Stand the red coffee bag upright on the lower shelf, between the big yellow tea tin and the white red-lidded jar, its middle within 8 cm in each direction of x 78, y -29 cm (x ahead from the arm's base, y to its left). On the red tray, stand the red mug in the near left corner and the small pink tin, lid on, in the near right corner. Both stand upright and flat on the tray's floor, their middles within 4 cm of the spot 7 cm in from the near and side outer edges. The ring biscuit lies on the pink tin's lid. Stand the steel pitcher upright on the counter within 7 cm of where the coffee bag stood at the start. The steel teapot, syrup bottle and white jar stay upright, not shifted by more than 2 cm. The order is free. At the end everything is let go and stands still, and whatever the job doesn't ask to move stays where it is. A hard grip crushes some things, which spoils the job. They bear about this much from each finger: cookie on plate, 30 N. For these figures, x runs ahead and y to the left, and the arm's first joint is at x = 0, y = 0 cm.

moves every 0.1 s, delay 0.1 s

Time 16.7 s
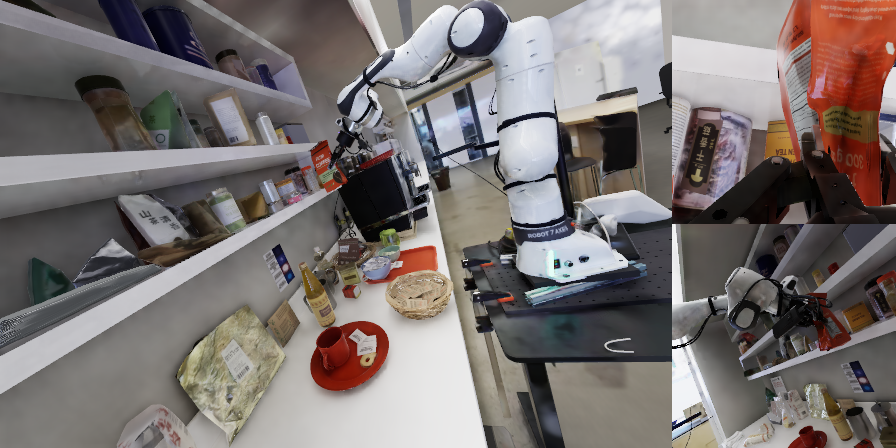C512 R494493524424561522477506403026e615453417

R499477519505502505490
R500477519505502505490
R500477518505502505490
R501477518505502505490
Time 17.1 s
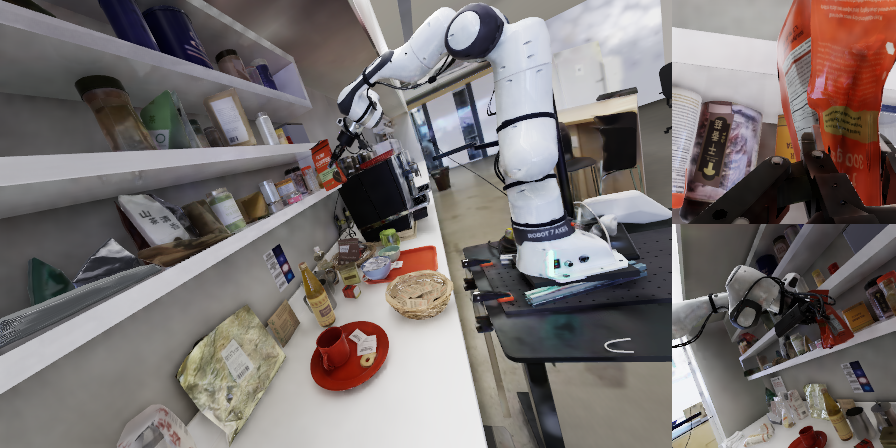C512 R495492528423559522476506403026e614453419

R500478515505502504490
R499479513505502503490
R499480510504502503490
R499480509504502503490
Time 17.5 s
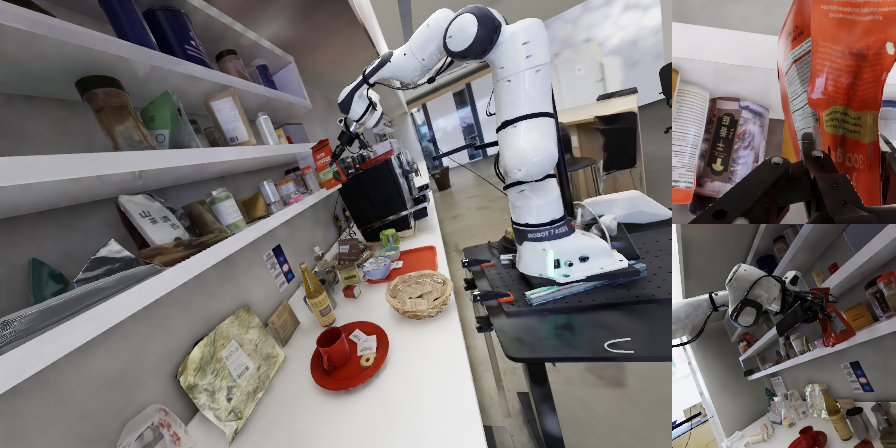C512 R495491529422558523476506403026e614454419

R499480509504502503490
R499480509504502503490
R499483507504501502490
R499489505503501501490
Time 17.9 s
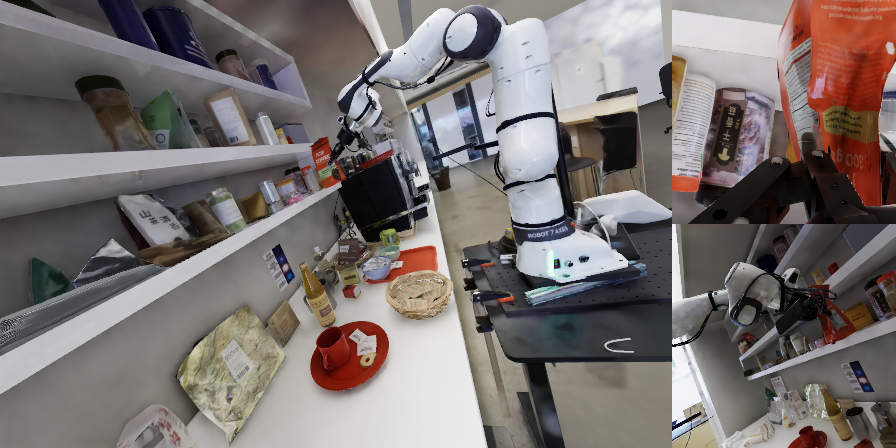C512 R495488531421556525475507404025e614454419

R500495503
hold
R500502500
R500502500
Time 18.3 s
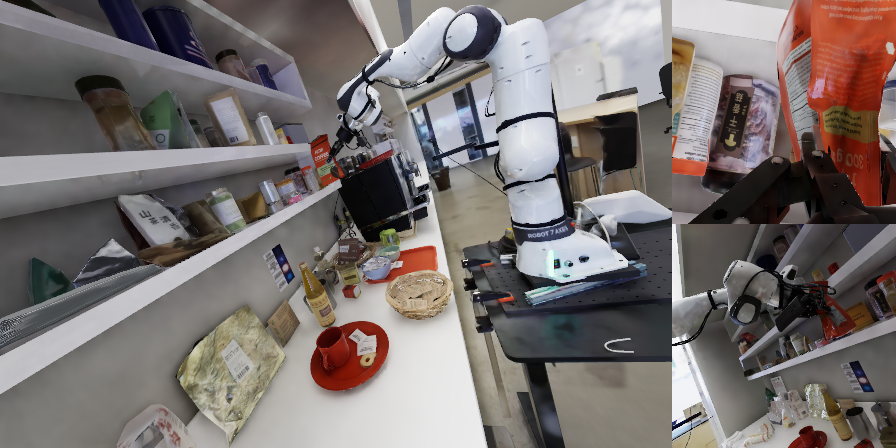C512 R495486532421555527474509404025e614454419

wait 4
R500500500
R499500501
R495500502
R491499504
R487500505
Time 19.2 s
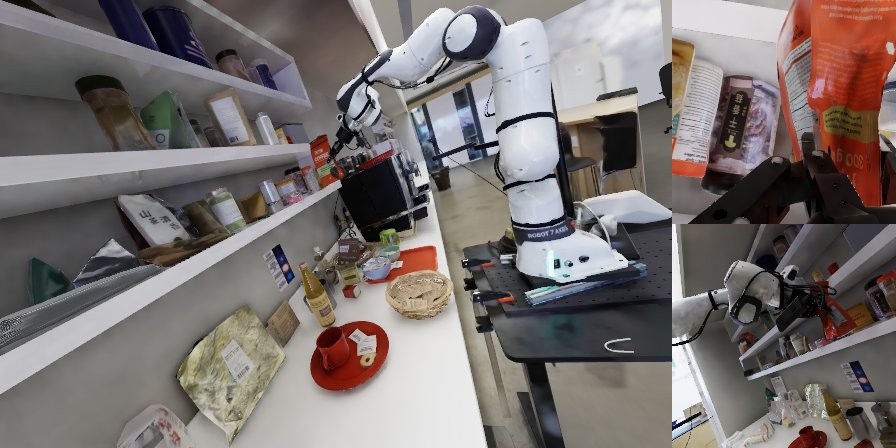C512 R494486532421555527474509404025e613454420

R483500507
R481500508
R480500509
R478500510
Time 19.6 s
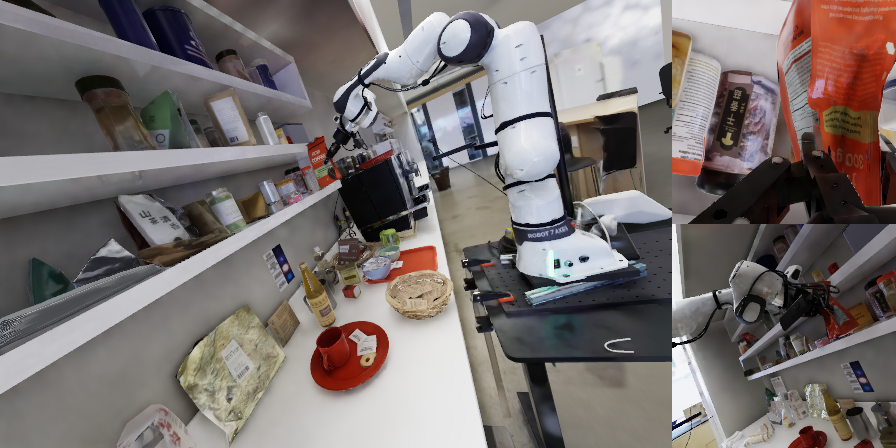C512 R490486533421555527475511404025e610454421

R476499510
R471499512
R467499513497501501490
R462499515497501501490
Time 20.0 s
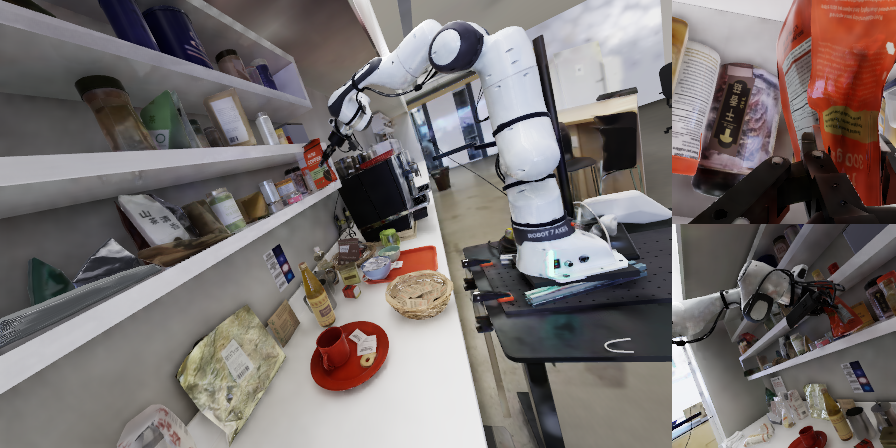C512 R484486536421556527475512404025e604456425

R462500515497501501490
R467500513497501501490
R471500511496500501490
R476500509496500501490
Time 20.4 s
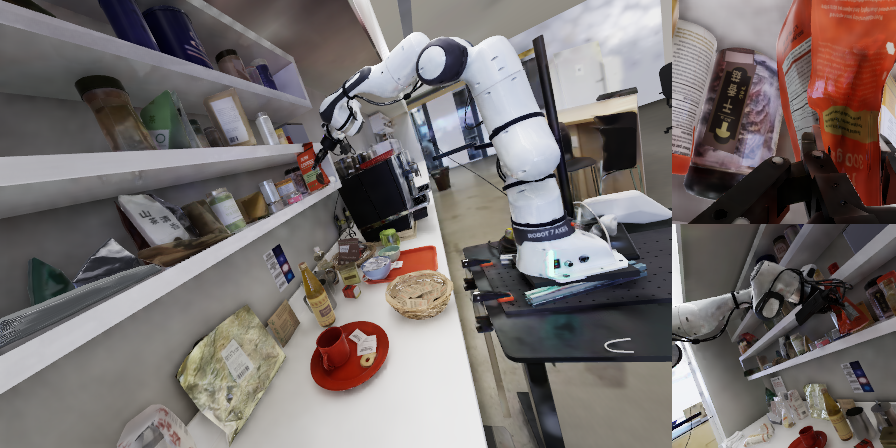C512 R474487540422555528474512404025e597459429

R480500508496500501490
R483500506496500501490
R486502505496500501490
R488503504496500501490
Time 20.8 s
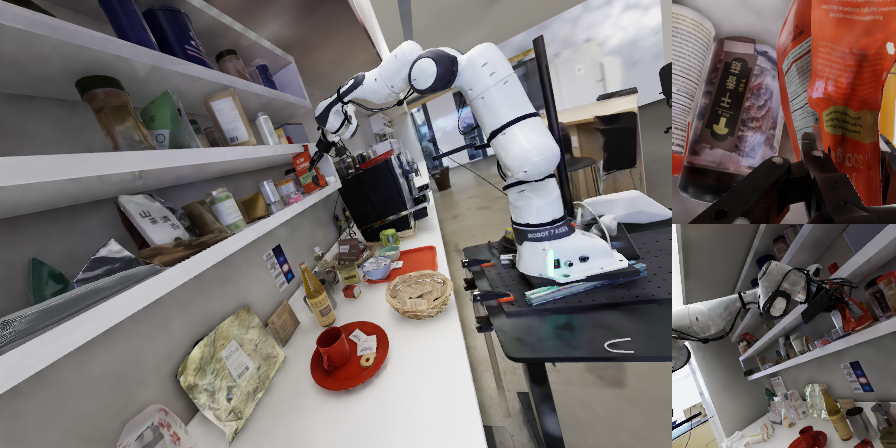C512 R469487542422555528474513404025e592461432

R489504503496500501490
R491503502496500501490
R493503502496500501490
R494503502495500501490
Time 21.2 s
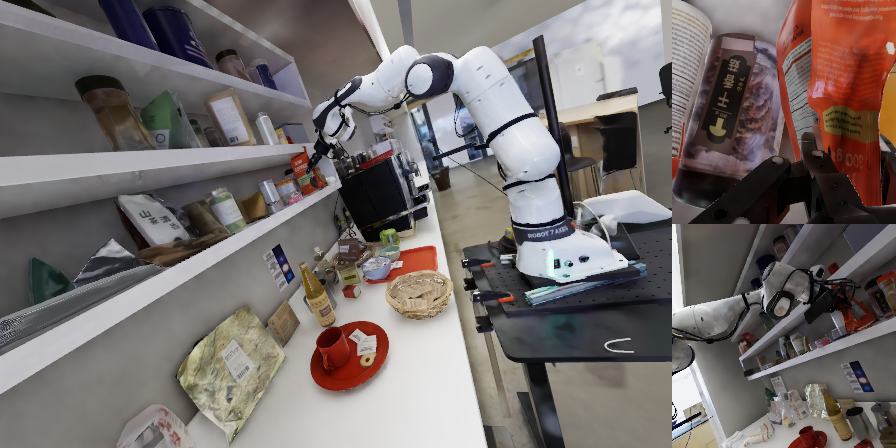C512 R466488543422555528475513404025e589463433

R496502501495500501490
R497501500495500502490
R499500500496500502490
R500500500495500502490
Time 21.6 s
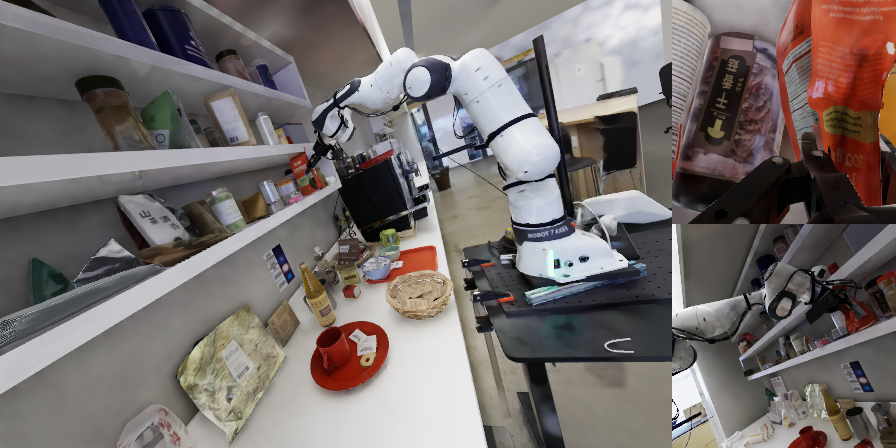C512 R465489543422556528475513404025e588464434

R500500500496500502490
R500500500496500502540
R500500500496500501540
R500500500497500500540
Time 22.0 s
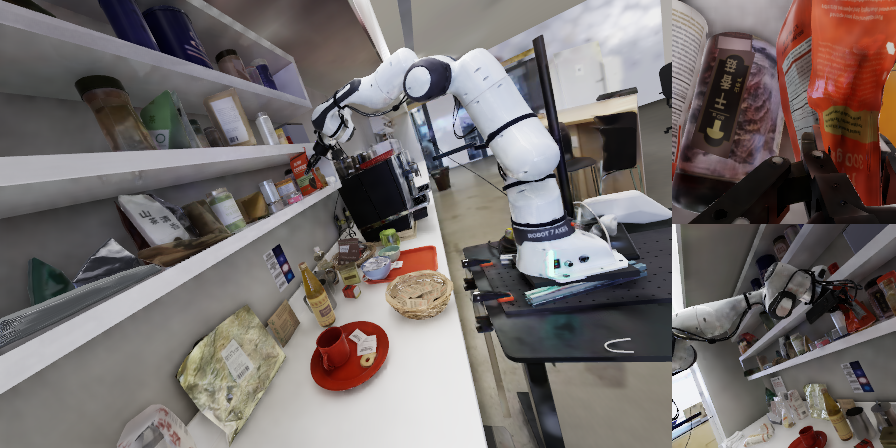C512 R465488543421555527474511404029e588464434

R500501500498500500534
R500502500499500500526
R500503500500500500517
R500503500500500500508
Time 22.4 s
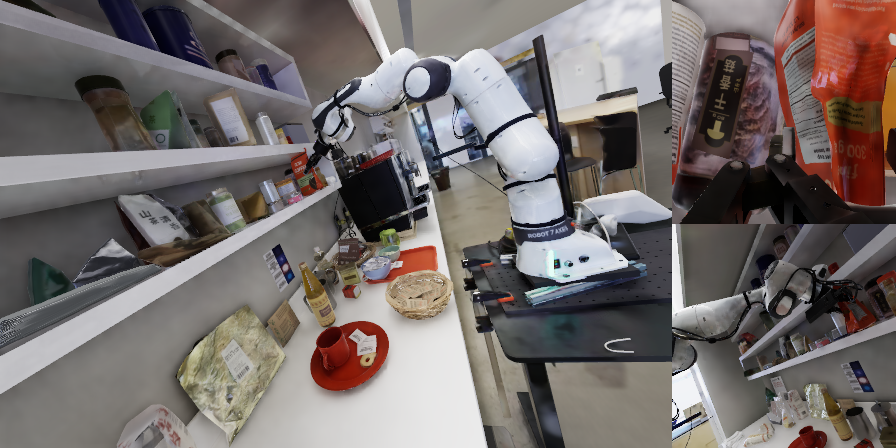C512 R465488543421555526474509404064e588464435

R500501500
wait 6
R506499497
R512499495
R526499490
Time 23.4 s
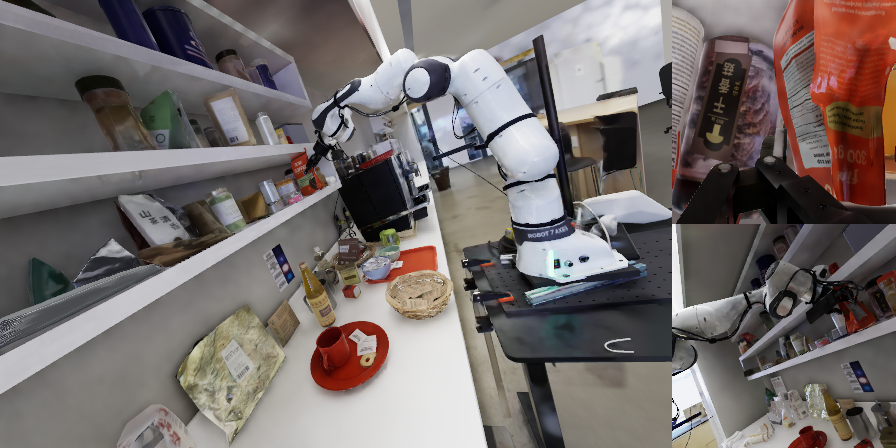C512 R465489543421555526474508404068e589464434

R540499484
R541500481
R545501473500500499500
R546503466500500498500
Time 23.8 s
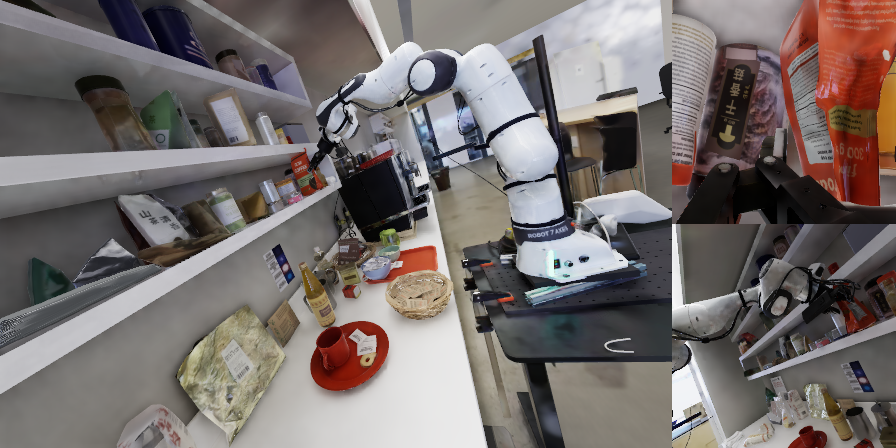C512 R471487543421555526474508404068e593461432

R541505467
R531508457500500494500
R521510449499501492500
R513511450499502492500
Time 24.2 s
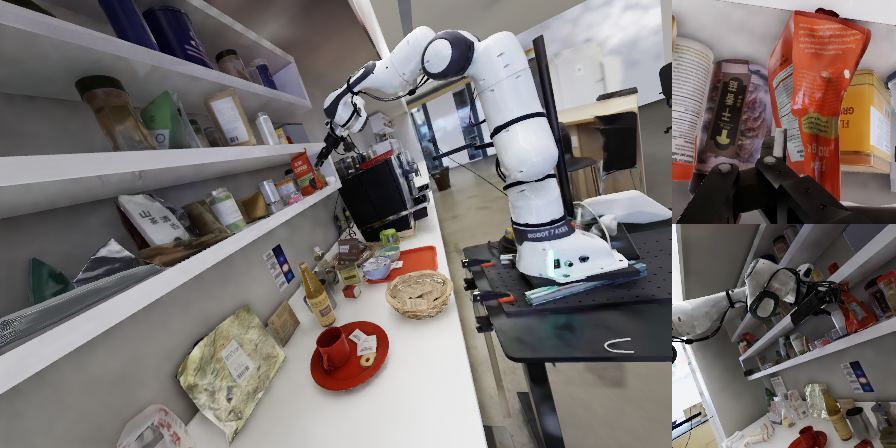C512 R480487535422557525474507404068e602457426

R504511448498503492500
R500512449497503491500
R497512448496503491500
R499509460497502493500
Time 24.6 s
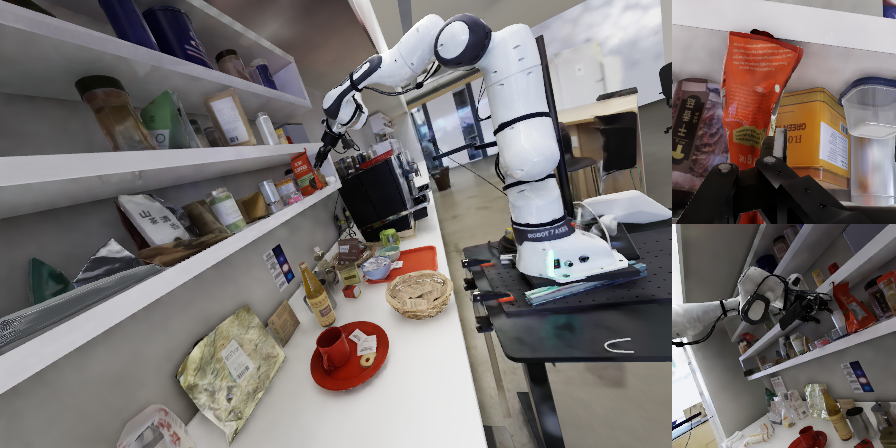C512 R479488522427564525473507404068e607455421

R498509460497502493520
R497510459496502492520
R494510453496502491518
R496508461496502493509
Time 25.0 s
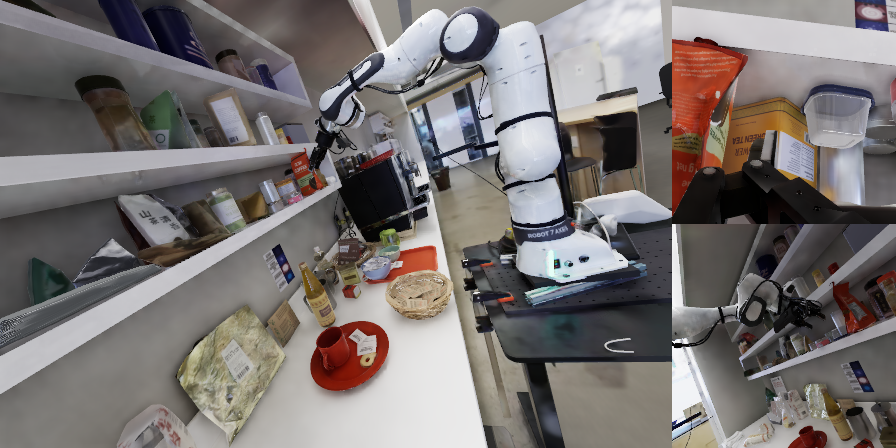C512 R475490511432569523472505404084e608454419

R494508461496502493500
R493508461496503492500
R490508459496504492500
R492505466497503493500
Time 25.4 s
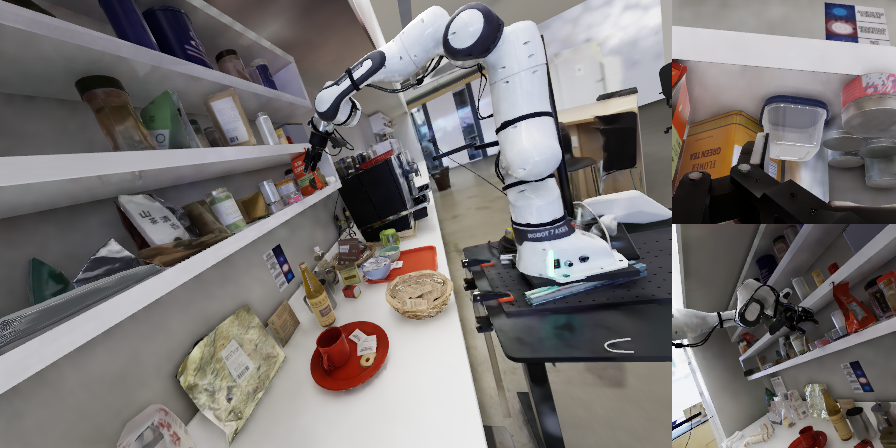C512 R470492499436574521471502404088e608454417

R492503470498504494500
R493502476498504494500
R493502479498504494500
R492502481498504495500
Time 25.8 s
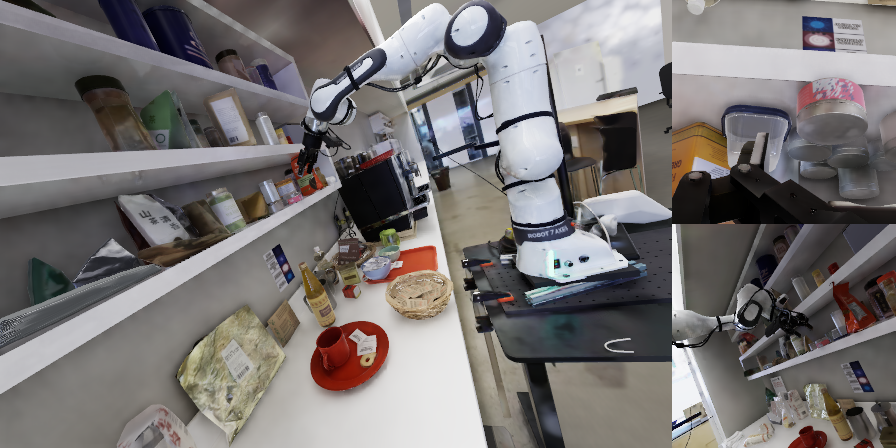C512 R466493489440578520469501405088e607454416

R492502485499503496500
R493503490499503496500
R494504492500503496500
R494503494500503496500
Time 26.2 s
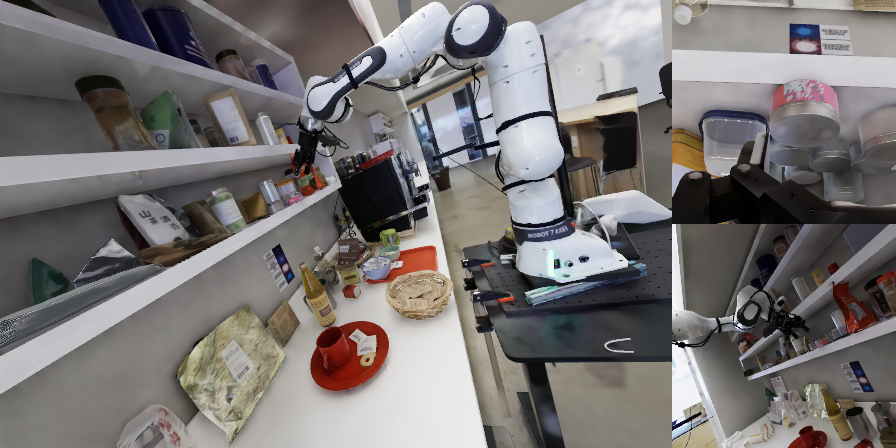C512 R464493484443580519467499405088e606454416

R494503493500503496500
R494502493500503497500
R495502494500502497500
R497502496501502497500
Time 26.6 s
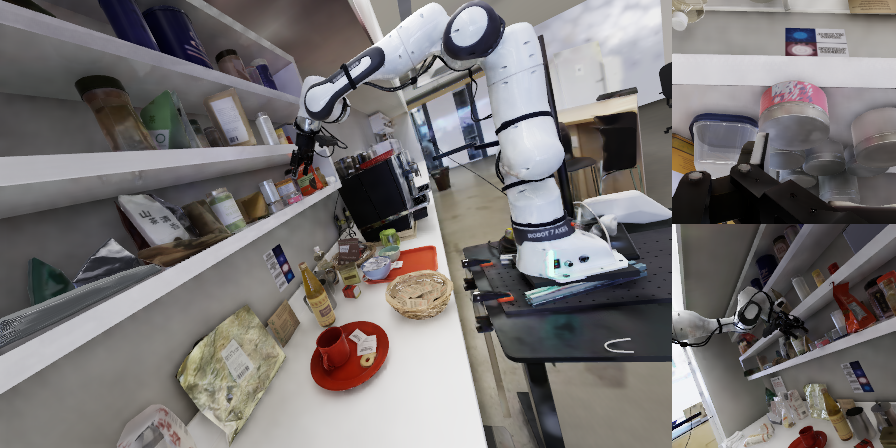C512 R463493482444581519466499406088e605454416

R498502499501502497500
R499502500501502498500
hold
hold
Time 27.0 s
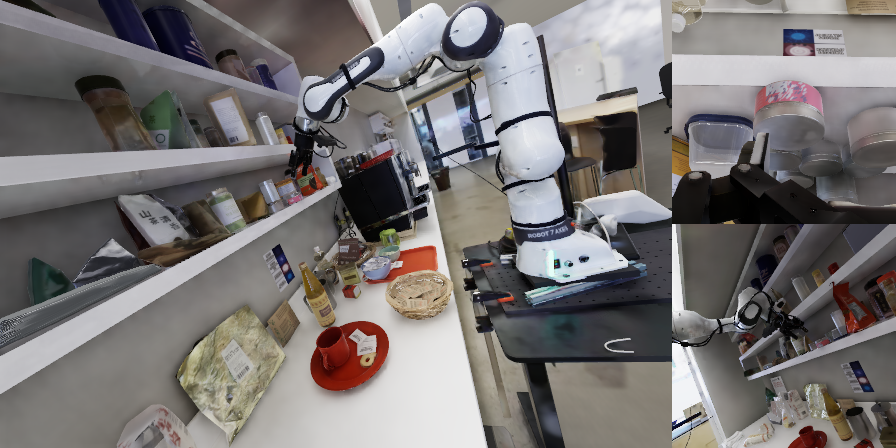C512 R462493481445581519465498406088e604454416

hold
hold
hold
hold
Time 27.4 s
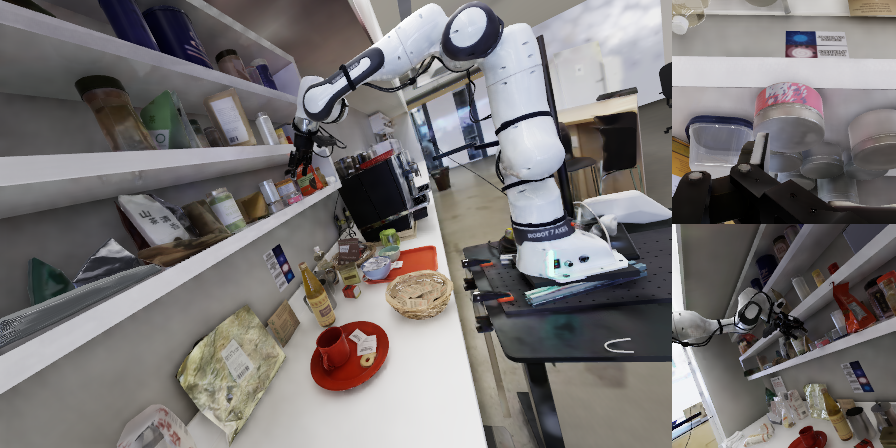C512 R462494481446582520464499407088e604455416

hold
hold
hold
hold
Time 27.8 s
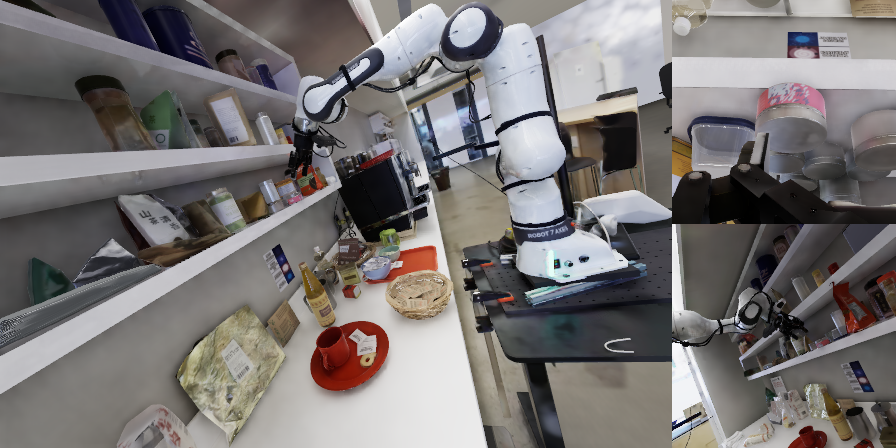C512 R462494481447582521464500407088e604455416

hold
R499501504
R498503508
R494508517
R489513525
R483519528500498500491
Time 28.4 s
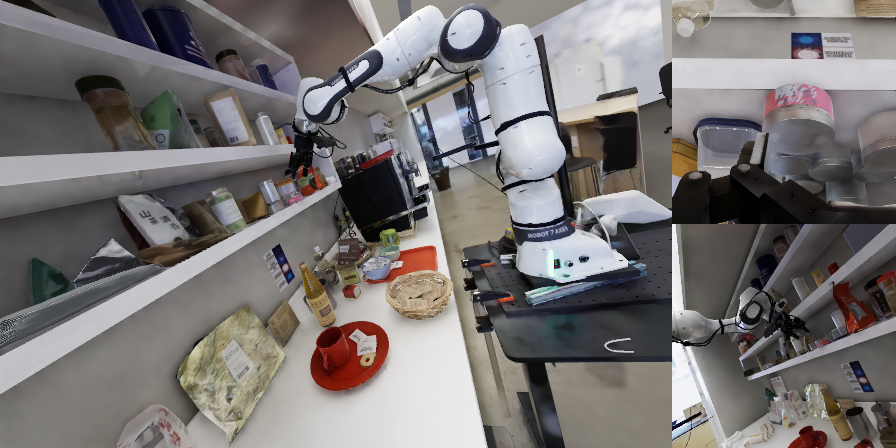C512 R462495484447582521463500407088e602455417

R478522527500498500491
R479517519500497501492
R479516514500497503500
R480513510500497503500
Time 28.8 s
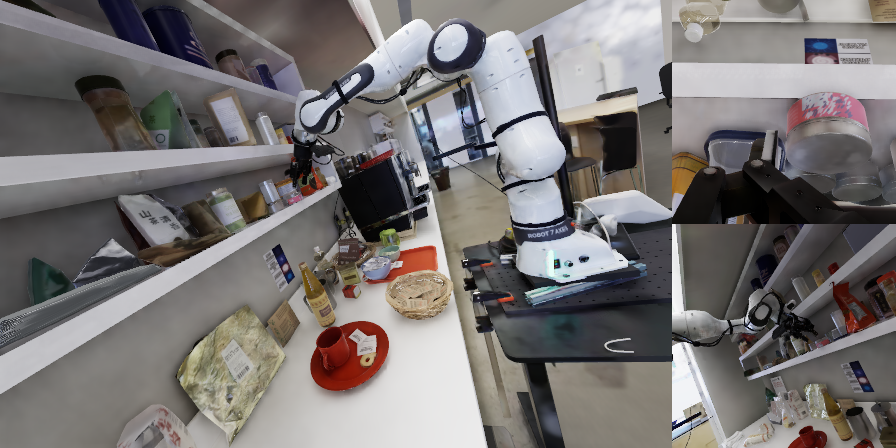C512 R458502490450584521463501407079e596457420

R483512509500498503500
R487507507500498503500
R488506506500498504500
R489505505500498504500
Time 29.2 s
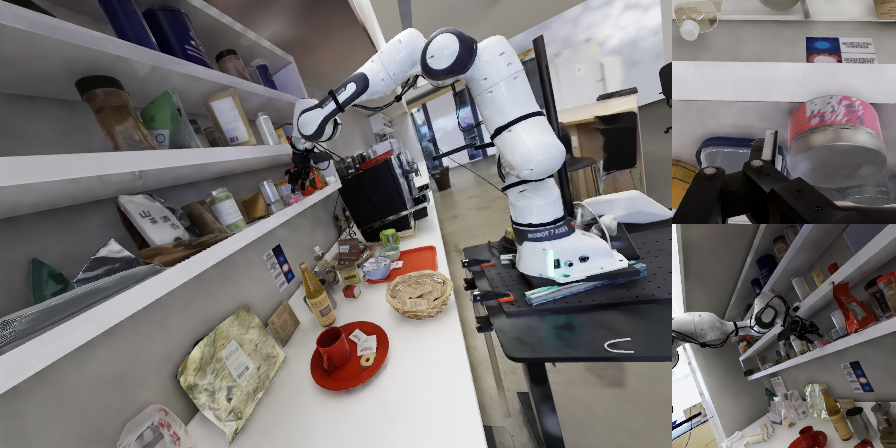C512 R454506492450584521463501407079e592459422

R490506504500498504500
R490506504500498503500
R491505503500498503500
R490505503500498503500
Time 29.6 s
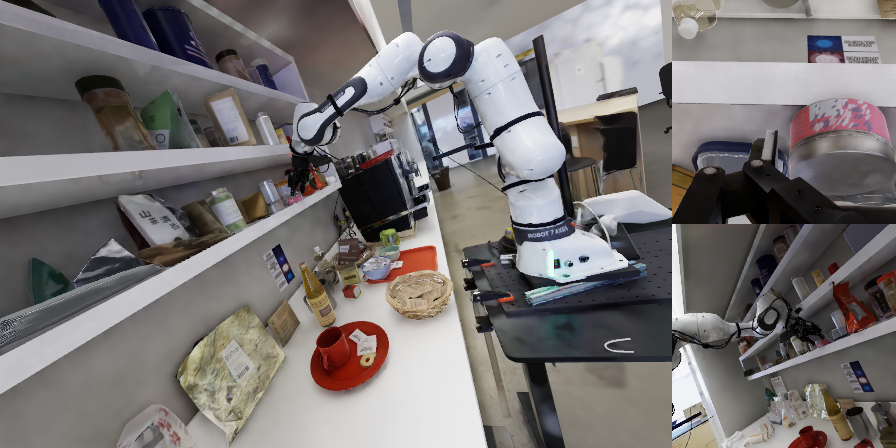C512 R452509493449584522463501407079e591459423

R490505503500498503500
R491503503500498503500
R493500502500498503500
R494498501500498503500
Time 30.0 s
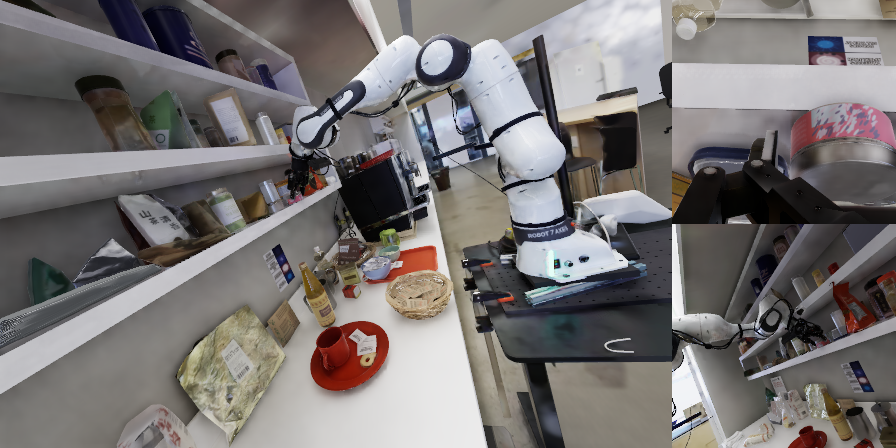C512 R451511493450584522463501407079e589460424

R495497501500498503500
R496498501500498503500
R496498500499498503500
R497499500499498503460
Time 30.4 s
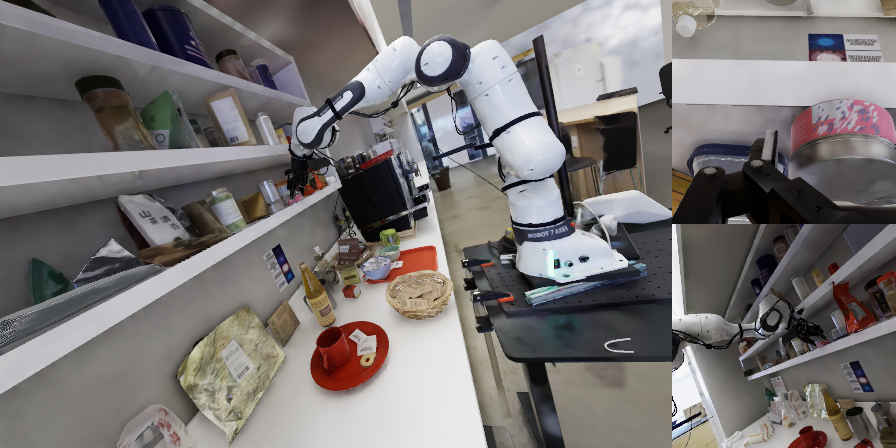C512 R450510493449583522463501407079e589460424

R498500501499499502460
R500500502500499501460
R501501501500500501460
R501501500500500500460
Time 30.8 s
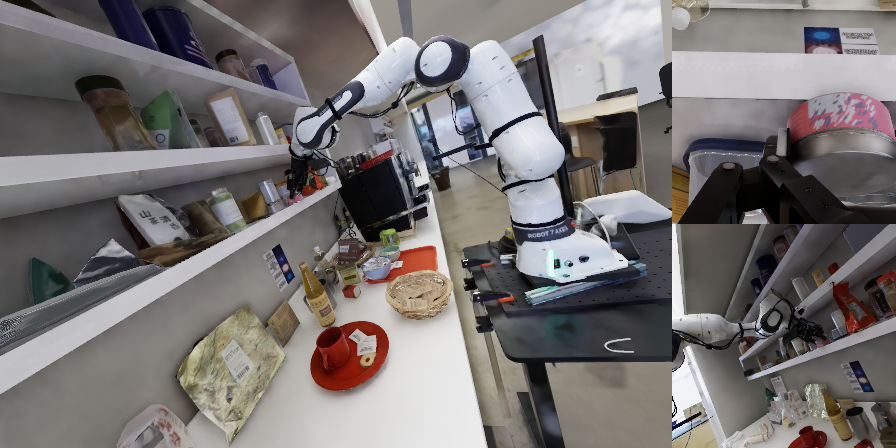C512 R449510494447582520464500407065e589460424

R501501499500500500460
R502501498500500500460
R502501499
R502501499
R502501499
R502501499
R502501499
R502501499
R502501499
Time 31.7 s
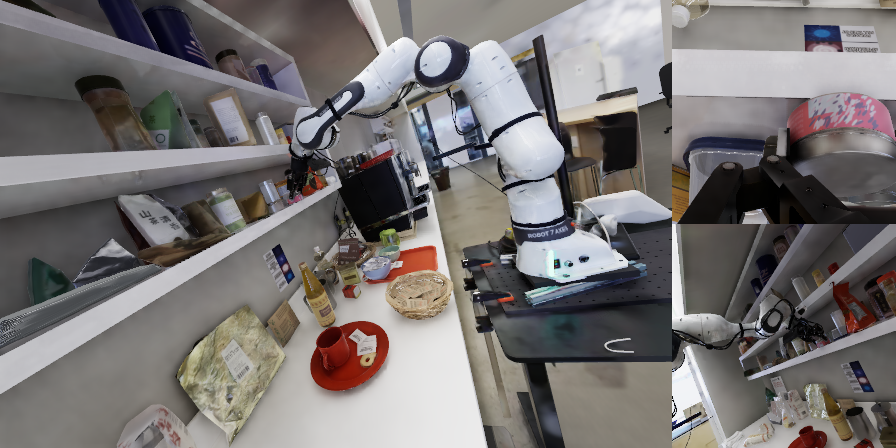C512 R449510494446582521464500407065e589461424

R502501499
R502501499
R502501499
R502501499
R502501499
R502501499
R502501499
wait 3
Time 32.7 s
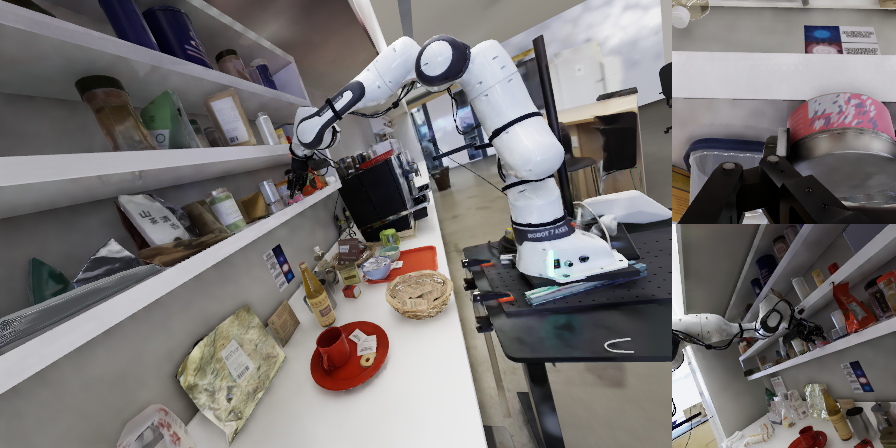C512 R450510494446582521464500407065e589460424

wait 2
R503498499
R505496498
R518491493
R531486489
R543486490500498500490
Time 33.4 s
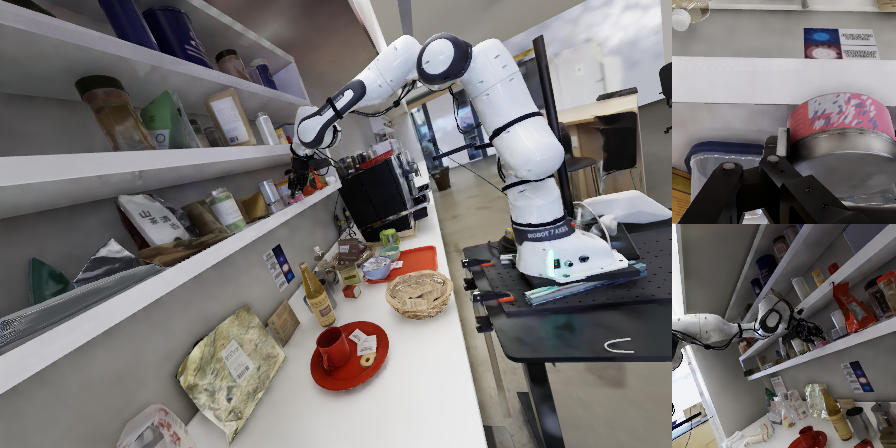C512 R451510493447582520464500407065e591459423

R551486492500496500490
R552487495500495500490
R551493503501493501490
R549498510501492501490
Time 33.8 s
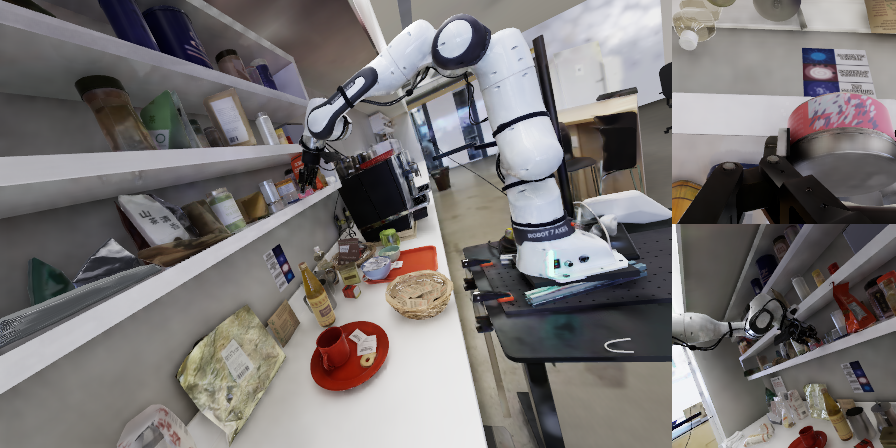C512 R464508491447583518468500405065e601456419

R548501515501490501490
R533499513501493501490
R530501514501492501490
R528504515501491501490
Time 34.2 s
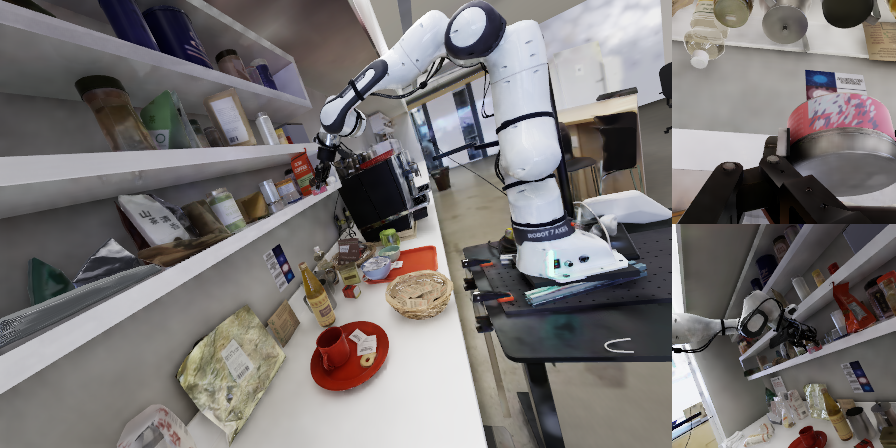C512 R478511495446583513475499403065e609454417

R531508518501490501490
R525504517501492501490
R525507517502493502490
R524510516502493502490
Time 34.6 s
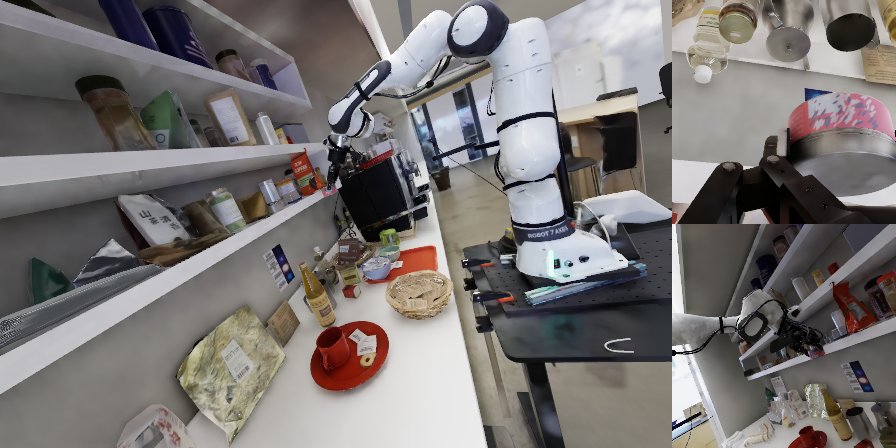C512 R487517500445583508483499401065e612453416

R527515517502492502490
R521509515502494502490
R520511515502495502490
R519514515502495502490
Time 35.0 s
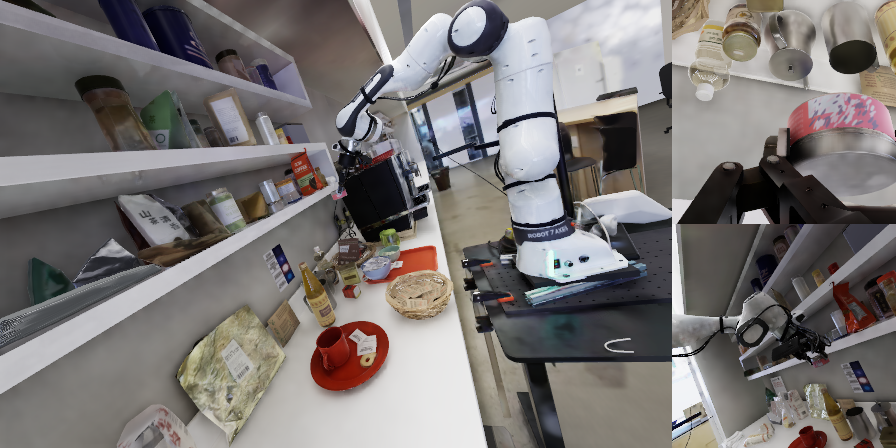C512 R495524504444583505489499401065e614453417

R521519516502495502490
R516513515502496502490
R516515517502497502490
R515518518503498502490
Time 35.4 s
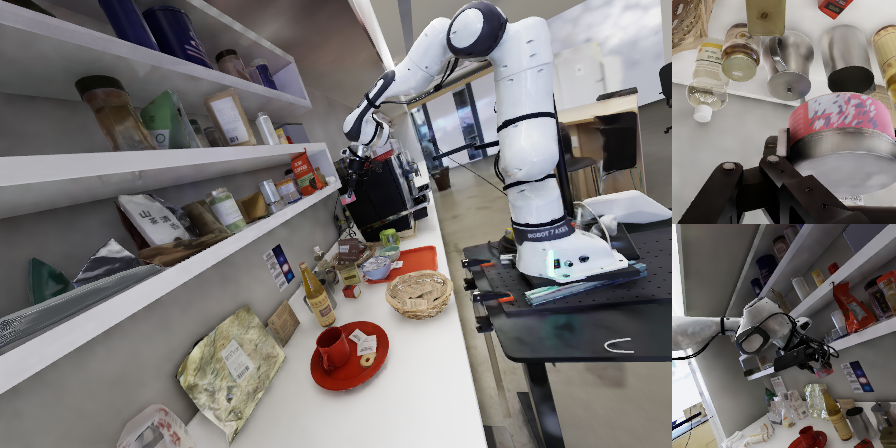C512 R502533506444583501494498400065e614453418

R516524520503498502490
R511518519503499502490
R511521521504499501490
R511523522504499501490
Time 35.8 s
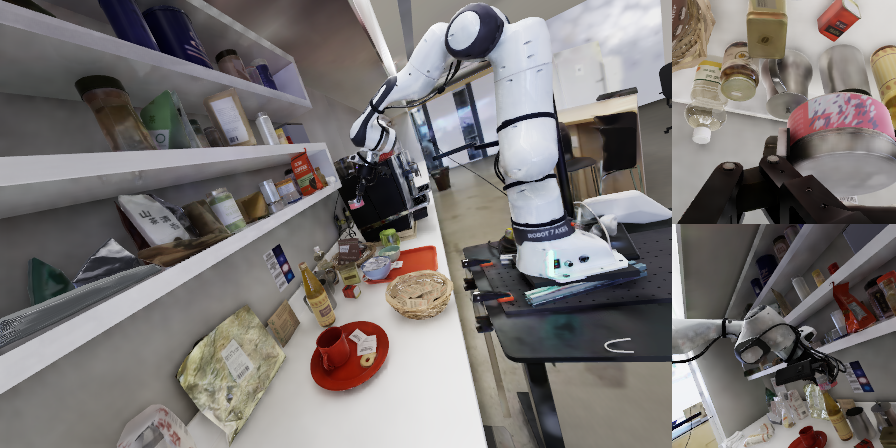C512 R509542508444583499496497400065e615453419

R513528523504500501490
R509521522504500501490
R510523523504501501490
R510524523504501501490
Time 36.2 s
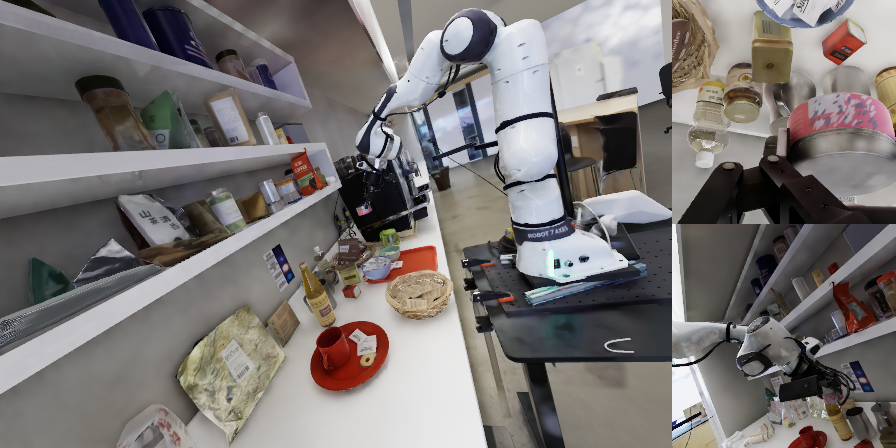C512 R515552510444583499497497400065e613454421

R512528524504501501490
R509522522504501501490
R510523523504501501490
R511525523504501501490
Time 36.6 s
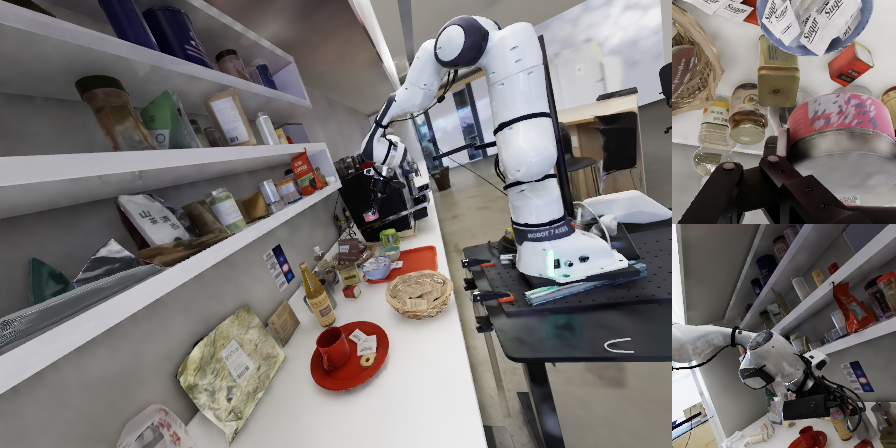C512 R520562512443582499496496400065e610455423

R514529524504502501490
R511523523504502500490
R512525523504502500490
R512526523505502500490
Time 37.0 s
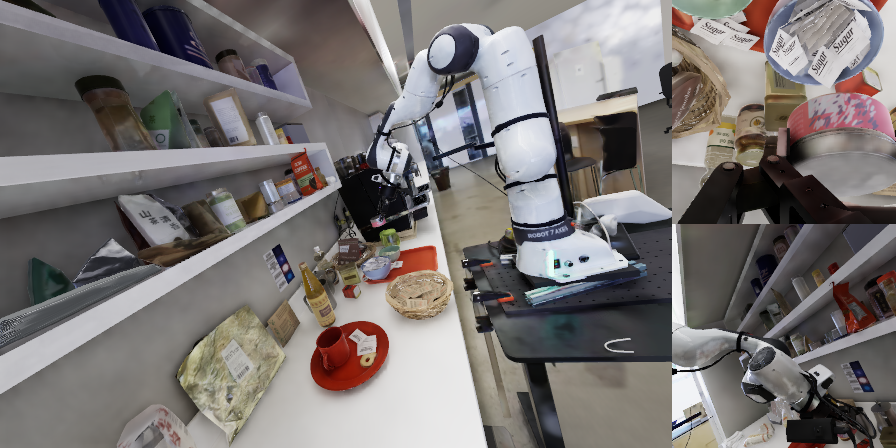C512 R526572514443582500495496400065e607456426

R515530524505503500490
R511523523504502500490
R513525523504502499490
R514526524504503500490
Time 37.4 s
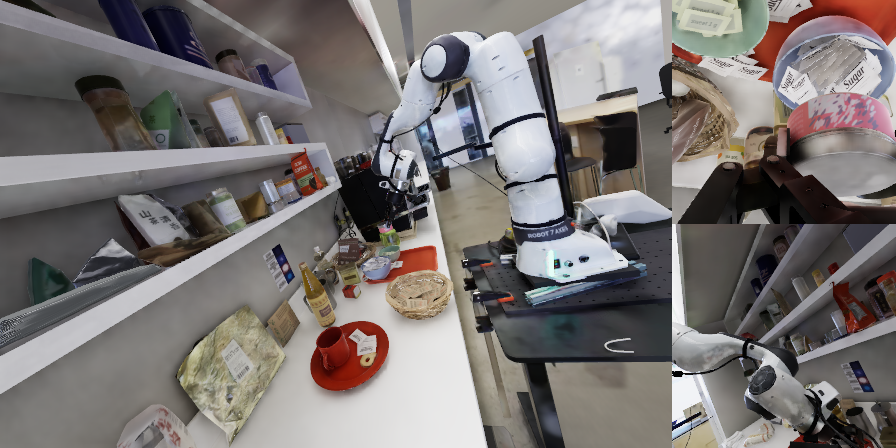C512 R532582516443582502492496400065e604457430

R517530524504504500490
R513524523504503500490
R514525523504503499490
R515526524504503499490
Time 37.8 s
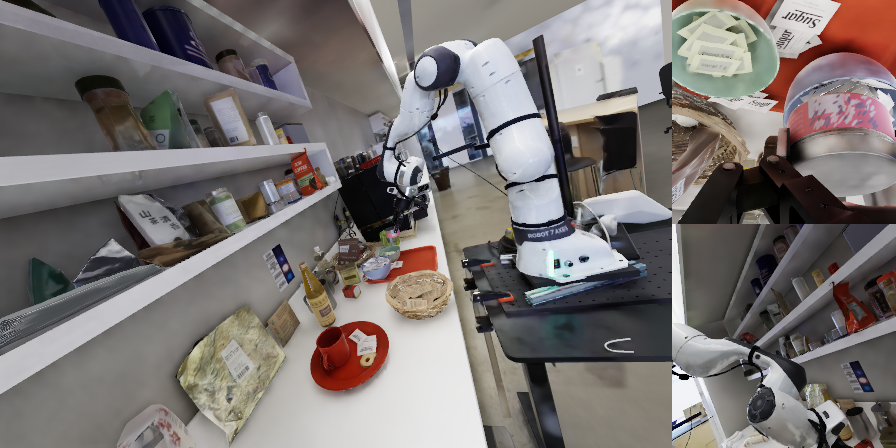C512 R538592517443582504488496401065e600460434

R518530524504504499490
R514524523504503499490
R516526523504504499490
R517527523504504500490
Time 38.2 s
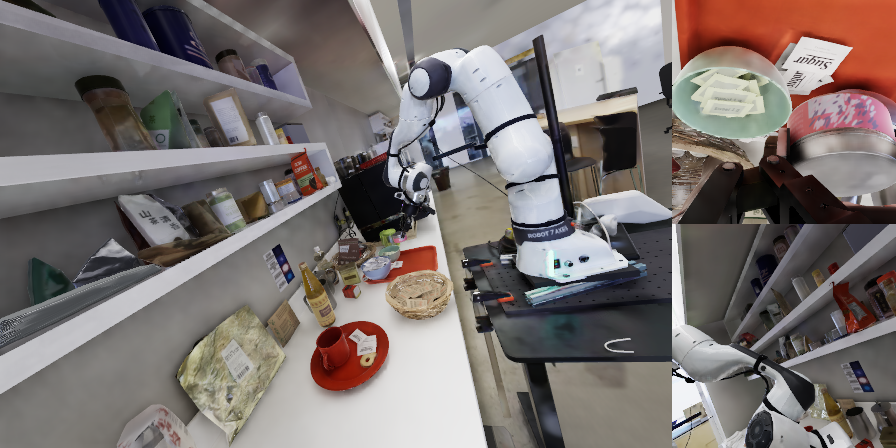C512 R545601519443582506484497401065e597462439

R519530524504505500490
R515524523504503500490
R513523522503503500490
R508519522503502500490
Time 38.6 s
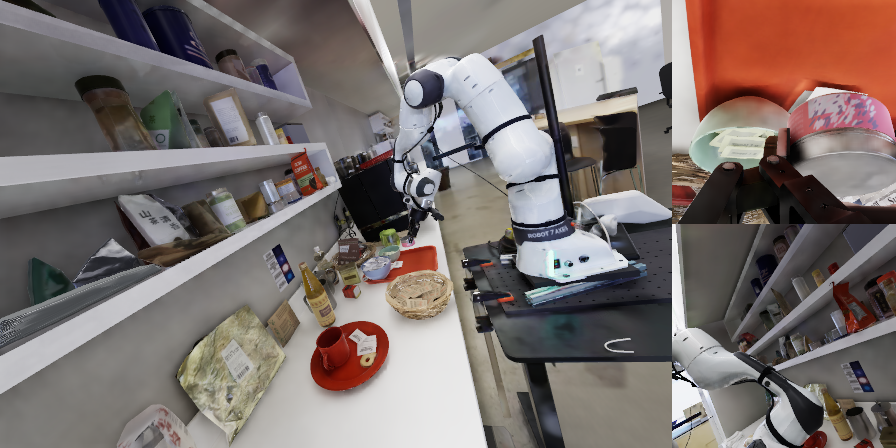C512 R553611520444582510479497402065e594466444

R505516523503502501490
R503514523503502501490
R501511524503501501490
R498508524504501502490
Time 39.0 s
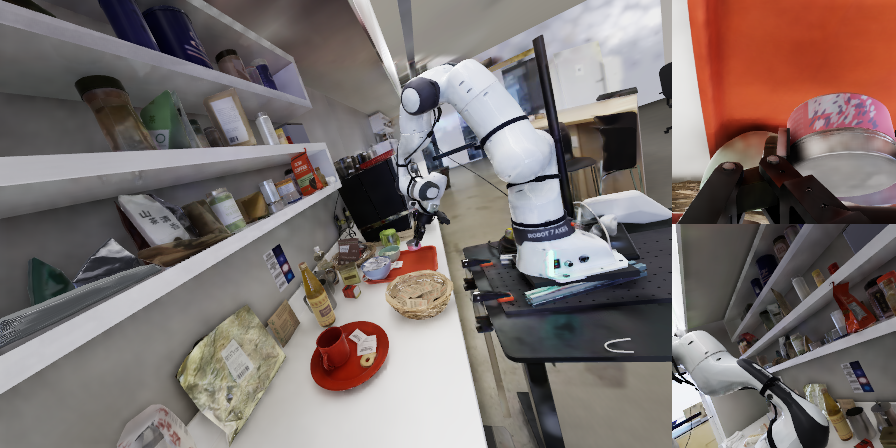C512 R558617520446583512475497403065e593468447

R496506524504500502490
R496505524504500502490
R496504524503500502490
R496504524503500502490
